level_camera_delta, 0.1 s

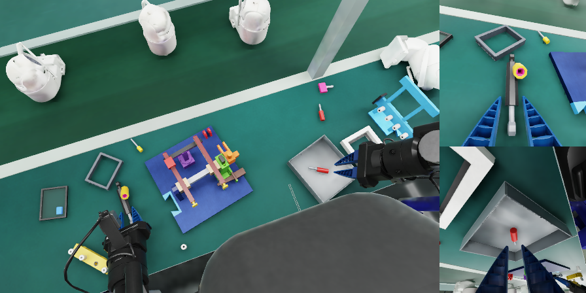R 336 819 224, -49 87 11, -23 0 -97, 19. L -259 858 101, -28 56 78, 89 -14 43, 32. Camera 878, 0 94 33, 100 0 0

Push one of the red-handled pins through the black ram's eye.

R500500500500500500499 L501500497502501501501
